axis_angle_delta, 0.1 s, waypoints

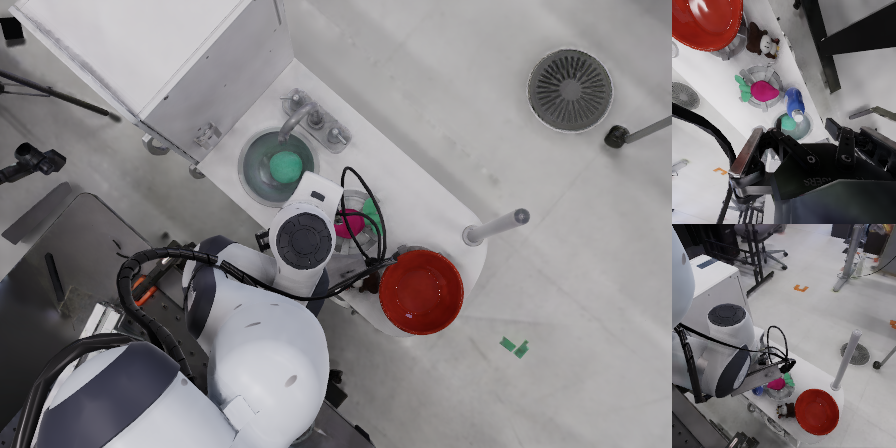R 510 58 167, 3 14 -99, -90 44 4, 77. Camera 505 -41 1289, 5 5 -100, 69 -72 0

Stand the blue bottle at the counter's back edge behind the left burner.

position: 0.4 0.2 -2.8; rotation: -0.31 -0.75 -0.59 0.2; gripper: 7.6
